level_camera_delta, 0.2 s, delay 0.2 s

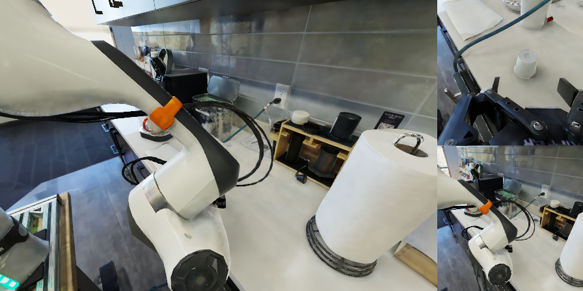R -58 424 361, -12 55 83, 99 1 13, 86. Camera 487, 1 54 84, 100 -1 0

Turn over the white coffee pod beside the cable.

R502496504503503499500
